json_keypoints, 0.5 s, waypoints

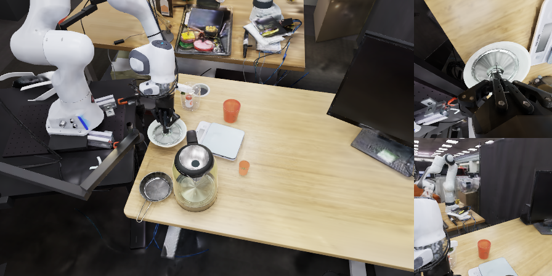R 321 -105 53, -8 -33 -94, 77 -61 15, 4. Camera 382 -863 974, 8 60 -79, 99 -13 1
{"arm": {"points": [330.2, -65.2, 165.6, 311.9, -97.2, 50.8, 330.3, -111.8, 54.4]}}

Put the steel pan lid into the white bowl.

{"arm": {"points": [332.5, -65.8, 161.2, 308.6, -94.3, 45.4, 339.2, -118.5, 51.8]}}
